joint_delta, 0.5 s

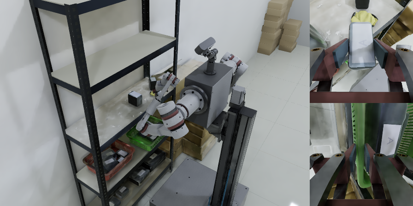R joints 113 -72 -138 -89 9 72 -45, 416 -194 -338, 46 1 -89, 89 4 46, 15. L joints 37 108 -28 -108 -24 110 -43, 406 -92 95, 46 -40 -79, -66 -75 0, 44. Camera -543 1270 1145, 48 -67 -56, -81 -59 0

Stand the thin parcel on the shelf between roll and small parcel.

R509492504514497504506520 L402548510763555412371456
